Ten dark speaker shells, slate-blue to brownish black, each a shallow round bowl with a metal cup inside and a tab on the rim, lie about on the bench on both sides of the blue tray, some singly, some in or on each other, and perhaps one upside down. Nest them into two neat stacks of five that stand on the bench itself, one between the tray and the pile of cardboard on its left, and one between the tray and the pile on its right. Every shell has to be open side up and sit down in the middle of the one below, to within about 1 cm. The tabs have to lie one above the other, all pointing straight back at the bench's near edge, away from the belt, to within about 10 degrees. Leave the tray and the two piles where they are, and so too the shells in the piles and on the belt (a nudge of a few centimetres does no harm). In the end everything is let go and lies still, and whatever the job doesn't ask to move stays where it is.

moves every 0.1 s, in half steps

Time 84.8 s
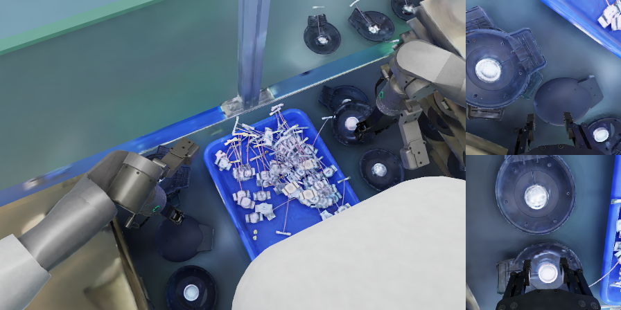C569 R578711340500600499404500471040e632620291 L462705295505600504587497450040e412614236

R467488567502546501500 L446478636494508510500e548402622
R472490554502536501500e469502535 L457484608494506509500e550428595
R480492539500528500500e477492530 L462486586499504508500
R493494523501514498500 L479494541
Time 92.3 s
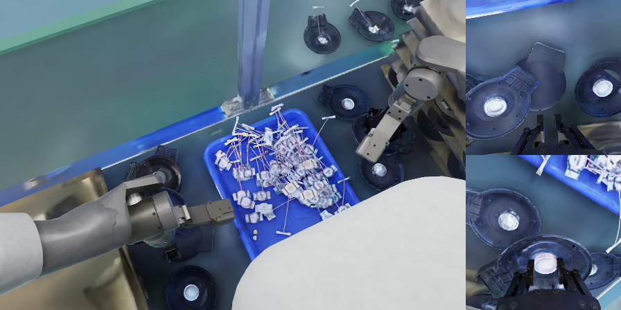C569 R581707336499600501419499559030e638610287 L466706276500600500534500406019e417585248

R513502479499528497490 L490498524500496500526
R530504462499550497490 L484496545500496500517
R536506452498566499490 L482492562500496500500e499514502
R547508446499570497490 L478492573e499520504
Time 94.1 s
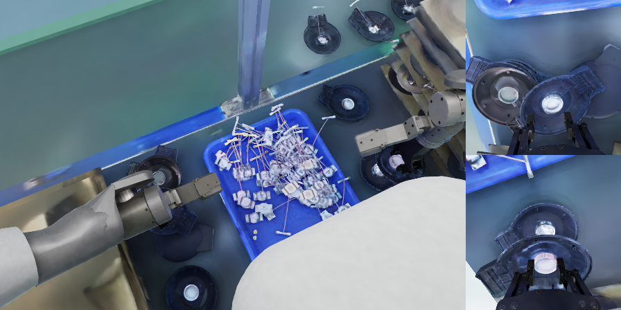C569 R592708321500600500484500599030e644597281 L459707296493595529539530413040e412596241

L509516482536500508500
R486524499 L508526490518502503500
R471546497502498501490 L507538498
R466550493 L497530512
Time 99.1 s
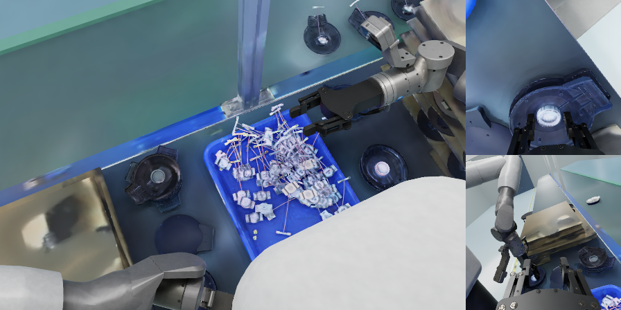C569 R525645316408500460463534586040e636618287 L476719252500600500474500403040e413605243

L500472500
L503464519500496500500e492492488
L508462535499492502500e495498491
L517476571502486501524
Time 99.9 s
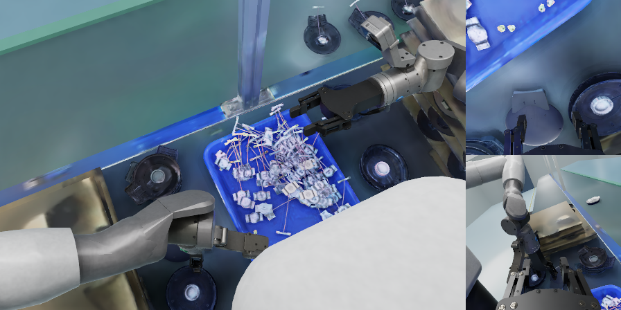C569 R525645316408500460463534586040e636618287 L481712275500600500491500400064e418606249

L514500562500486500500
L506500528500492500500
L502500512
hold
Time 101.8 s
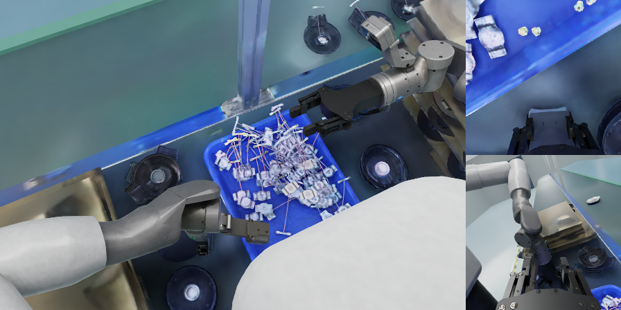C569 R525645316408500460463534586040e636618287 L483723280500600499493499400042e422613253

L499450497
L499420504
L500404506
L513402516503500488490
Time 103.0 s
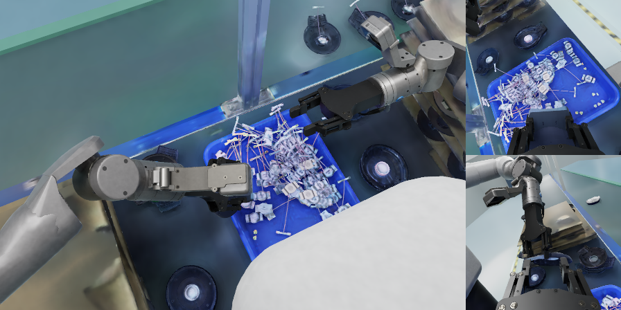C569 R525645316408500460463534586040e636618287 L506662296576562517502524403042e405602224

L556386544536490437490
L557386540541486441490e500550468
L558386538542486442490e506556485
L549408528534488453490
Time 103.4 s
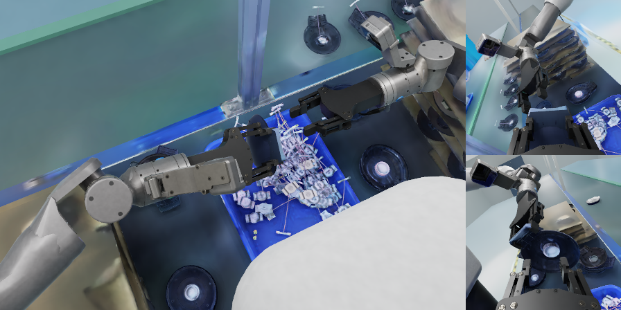C569 R525645316408500460463534586040e636618287 L517638305591518538526546415042e405610219

L538434519526490467490
L520466508515496484490
L509488499504500495490
hold
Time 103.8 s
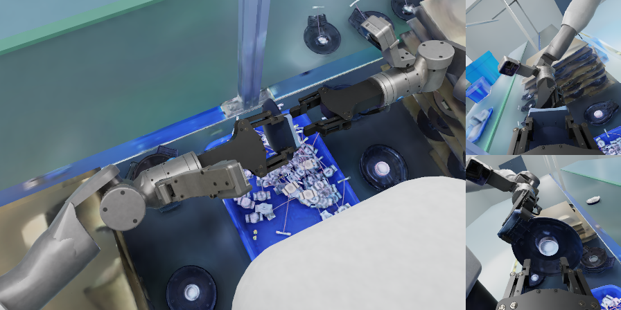C569 R525645316408500460463534586040e636618287 L521632307591505541534550420042e406614220

hold
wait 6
R474504494
R447510488
R447506481
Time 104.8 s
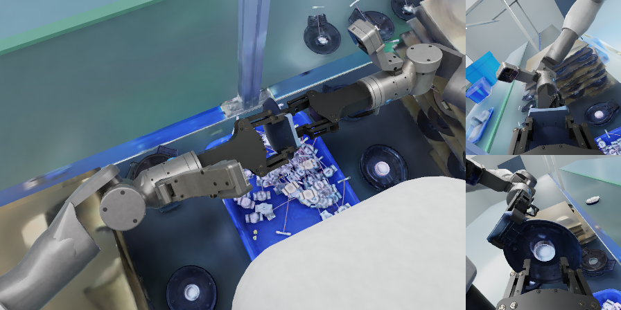C569 R518646315408500461463534586040e634621288 L521632307591505541534550420042e406614220

R462500483
R477500489
R485500490
R493500495500502500474
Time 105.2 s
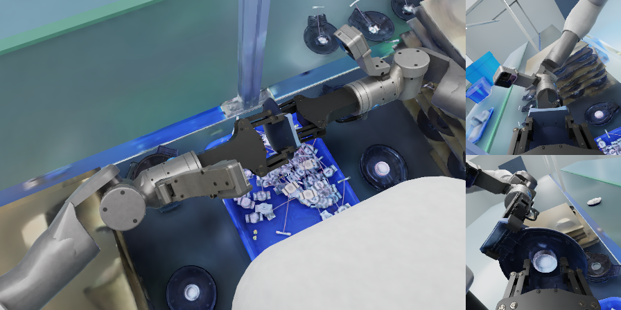C569 R514646313408500461463534586036e632623288 L521632307591505541534550420042e406614220

R497500497500502500474
R501502498500500500483
R501502498500500500484
R501500498500500500484
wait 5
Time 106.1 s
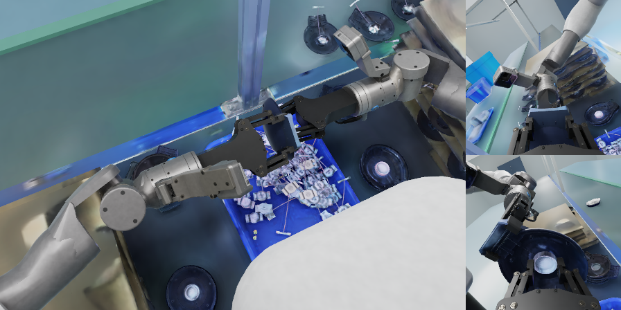C569 R514646313408499461464534587031e632623288 L521632306591505541534550420042e406614220

L500500500500500500523
L500500500500500500523
L500500500500500500519
hold
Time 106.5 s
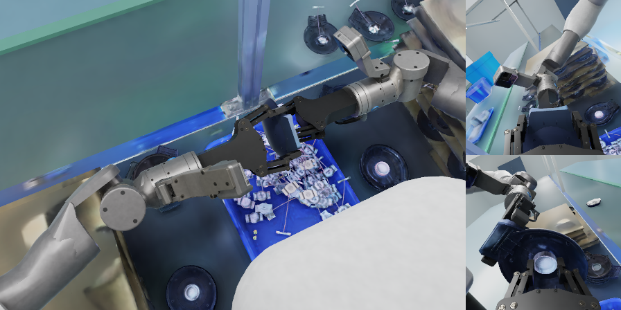C569 R514646312408499461463534587031e633623288 L521632306591505541534550420063e406614220

hold
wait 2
R516500508 L480500492
R533500515 L460498482
R543518517508496490490 L455518489491504507500
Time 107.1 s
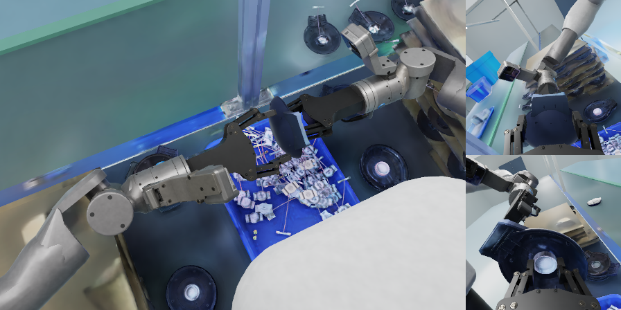C569 R518647313408501460463534586031e634621288 L516633304591506540533549419064e405612217

R545534511514490480490 L460538499483506517500
R568554514528482466490 L441570513473508535477
R588572516539476455490 L421594516465512546477
R599576522544472455490 L412598521465510551484
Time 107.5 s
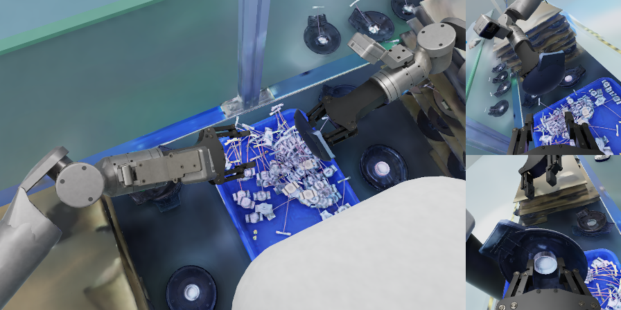C569 R533660315420534450457525587031e635615289 L504648305588537529515536408043e405608218

R597576521545470457490 L415598520467508551500
R595576520547470458490 L415598518469506552500e511492549
R598574519547468458490 L414598517470504555500e516496558
R597572517548464461490 L417594521474502554500
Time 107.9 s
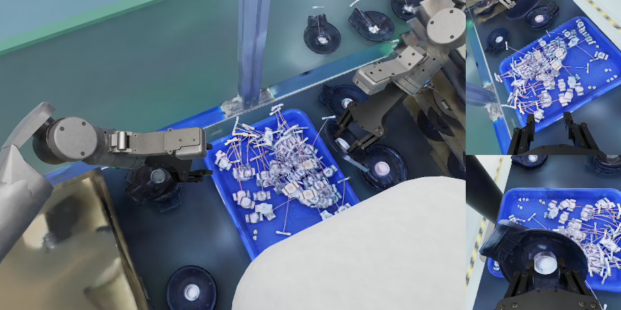C569 R554678319449572453443512581031e637607291 L486669308567573513500517402041e407605229

R595574516549462463490 L417596519478502556500
R594574513550462466490 L417600514482502557500
R594574513549462468490 L415600514484500558500
R595576510549462468490 L416600512487498559500
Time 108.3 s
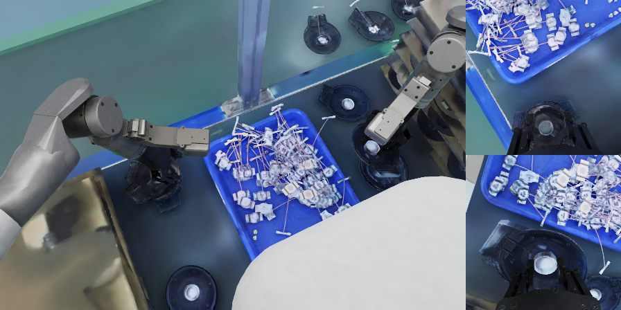C569 R575694324481595476424501565031e640602287 L468690312531595503496504400041e412603242

R597578506549460468490 L416600512491498561500
R576562498537468476490 L435580507494500547500
R554548493526478482490 L451560504497500535500
R527524496514488493490 L471532502499498519500
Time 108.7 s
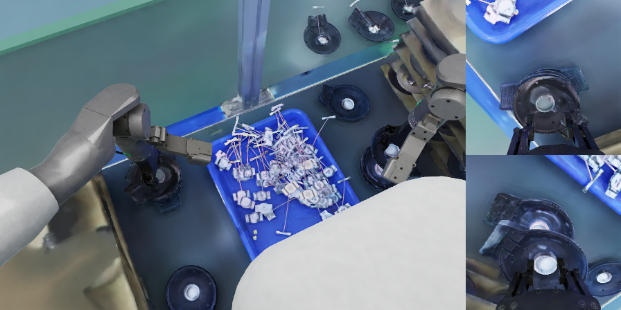C569 R589705325500600500412500548031e643598283 L456704314501600500496500400041e419603251

R506508490 L493512497
hold
hold
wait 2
R493522486 L494526504
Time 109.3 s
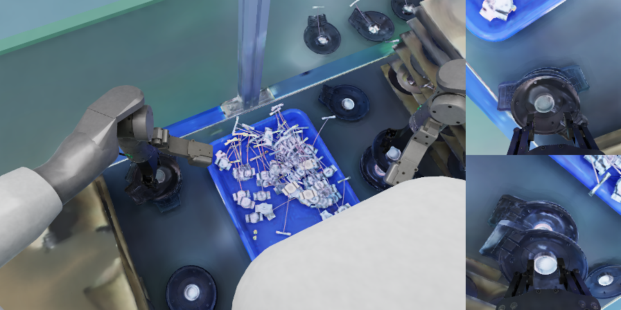C569 R590706324500600501412500548031e643598283 L455705314500600500497500400041e420604252

R488544471500496500490 L492550510
R487550467 L497552503
R490544477 L499538497
R496530490 L501524498
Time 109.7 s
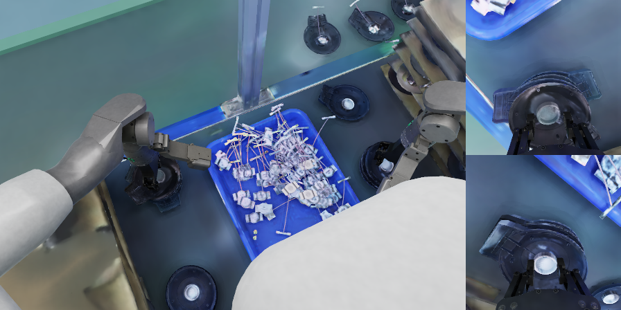C569 R588715320500600501411500546031e642601284 L454713315500600500497500400041e421608253

R496520494 L501516498
R498510499500500500514 L503508499500502500474
R497504501500500500510 L501504498500502500474
R497502501500500500508 L500502500500502500483
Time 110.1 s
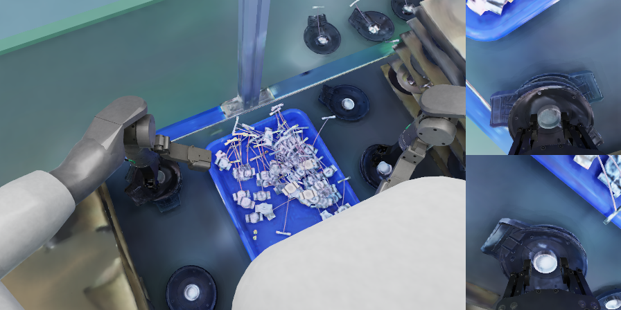C569 R588716319500600500411500546040e642602284 L454714315500600500497500400031e422609253

L502502501500502500484
L502502501500500500484
hold
R500486500 L501488498
R500472500 L503474499
R495464519500514500500 L507464477500488500490
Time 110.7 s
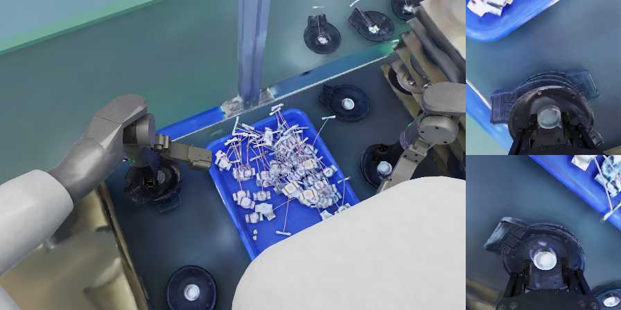C569 R588713319500600500412500548040e642602284 L455712314499600500498500400031e420608252

R490462537500528500500 L514462454500476500490
R480476567502552501500 L529476410501456498490
R470492587502570501500 L538486382501440498490
R464498596502576501500 L545494359499434497490
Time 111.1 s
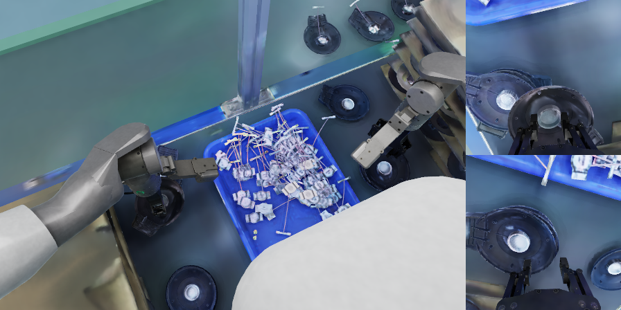C569 R584710332501600499438501579040e638606288 L459708296498600500534501406031e414609242

R464498596502576501500 L546494361499436497490
R466502596502576501500 L549494360500436496490
R464508596501576503500 L534490348500424504490e472474446
R465510594501576503500 L530488305495404507490e469486425
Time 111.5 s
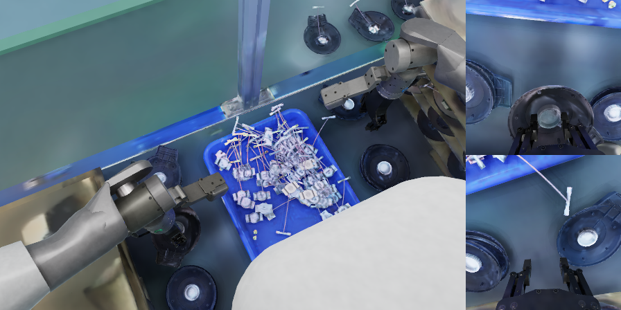C569 R578711351501600500490500599040e629617296 L468708282505600503558500419031e410611234

R465510594501576503500 L534486268490390509490e467496410
R471506574501560503500 L524486260487390512490e471500409
R477504558502544501500 L508486256479392515490e476506413
R487500532500522500500e473500519 L488486291475414520490e482506431
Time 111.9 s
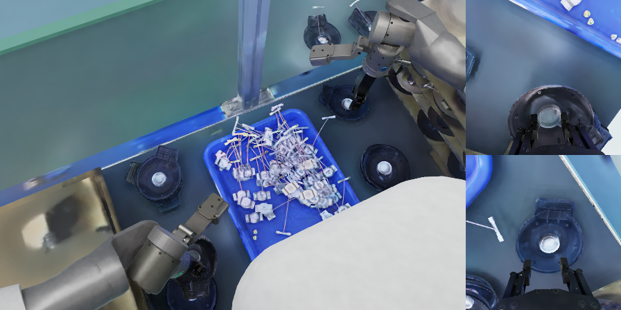C569 R573713364500600500528500596040e618623302 L476707263508599508585498447031e407611225

R491498512499506502500e491492512 L478486339475442520490e489504453
R502498505 L486490406482474512490e495502474
L500496474496496500490
hold
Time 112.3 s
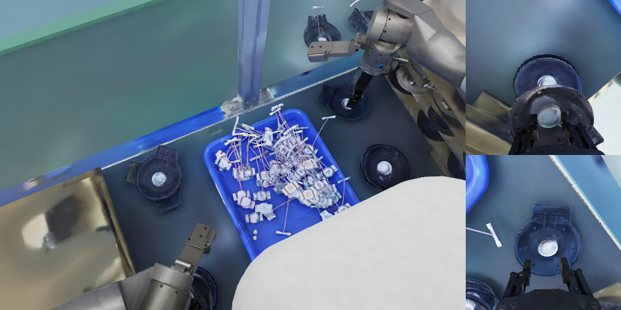C569 R573713365500600500529500596040e617623304 L473706247500600499593500463031e406612220

hold
hold
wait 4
R499524504 L506522513
R497548507 L509546525502502501490
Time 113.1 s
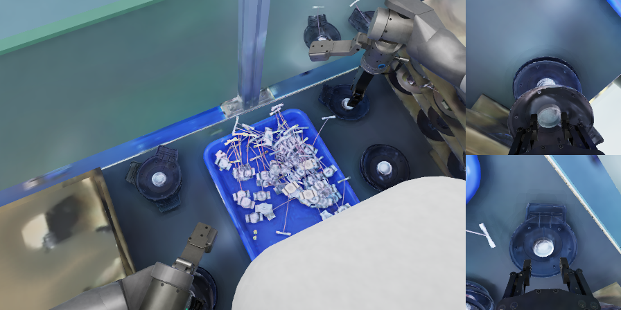C569 R573715367500600501529499596040e616623304 L474708249500600500593500462031e406613221

R494550500 L508550523
R495538496 L504544510
R496524499 L501532503
R495518496 L500522500
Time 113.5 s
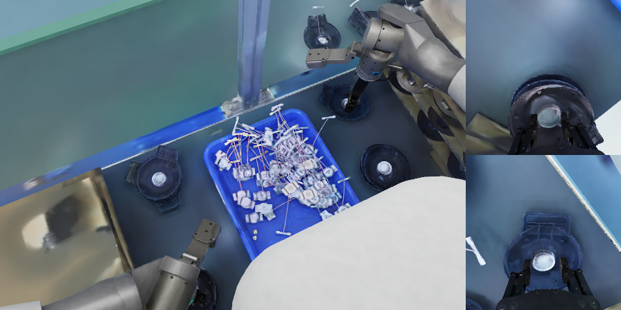C569 R573722367500600500529500596040e613627304 L475716252500600500592500462031e408617225

R494510498500500500474 L501510498497498501514
R494504498500500500474 L501504498499498502510
R494502498500500500483 L500502500500500500508
R494502498500500500484
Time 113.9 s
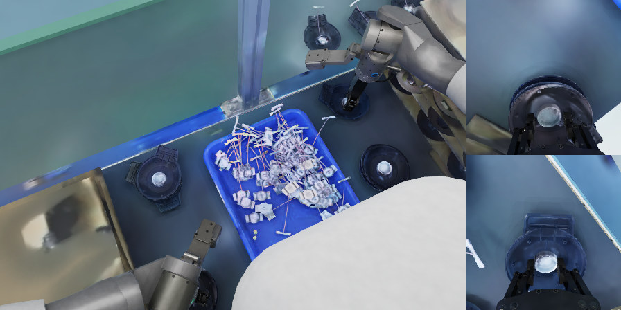C569 R573722367501600500530499595031e613627304 L475716252500600500593500462041e409617226

R494502498499500502484
R494502498499500502484
R495488496 L497488501
R497474497 L497472501
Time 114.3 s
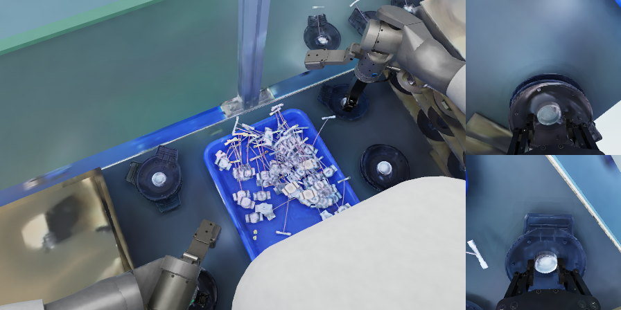C569 R572721366500600500530500595031e614626304 L475715251500600499593500463041e408617226

R504470491500482500490 L495462519
R508472484501464498490e530462501 L492462538502498501500
R513472462501436498490e543452495 L479474569504494501500
R519468452501414498490 L473488590504494500500e505474532
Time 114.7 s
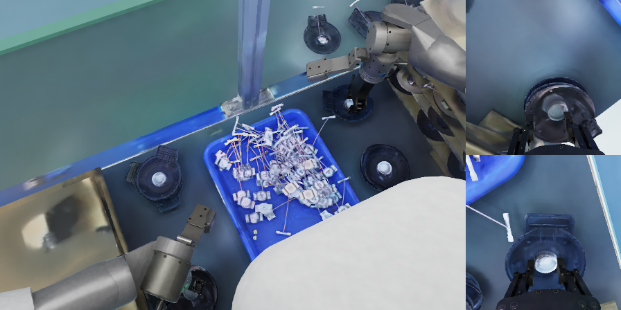C569 R573716361500600500495500600031e620620303 L472710259500600499594499465041e408613228

R525468443499408497490 L468494602503492499500e507478537
R521468442498408499490 L467494599502492501500
R520468443500410500490 L469494600502492501500
R520468443500410500490 L470494598502494501500
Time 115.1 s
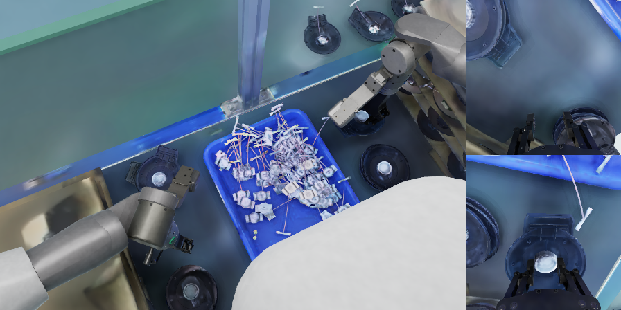C569 R577710349500600500433500574031e629611298 L466709278500600499595499469041e410610235

R520474443501408498490 L469494600502492501500
R518480445501408498490 L470492598502492501500
R516484442500410500490 L470492598502492501500
R518484443500410500490 L471494596502492501500
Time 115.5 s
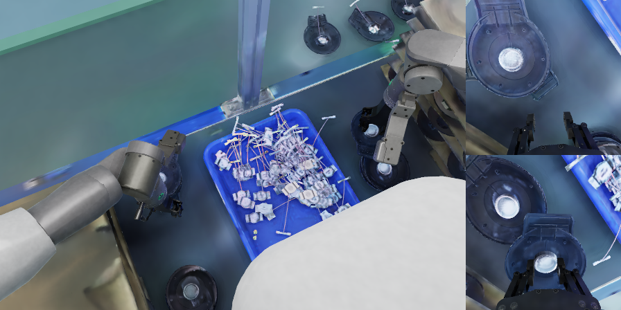C569 R580706338500600501401500515031e636605293 L460708296500600499597500474041e414609243

R521484442498410499490 L471494596502492501500
R519484441498410499490 L471494596502492501500e535484553
R515488452500428500490 L477494579503494499500e533478547
R511492461498448499490 L476494560501496503500
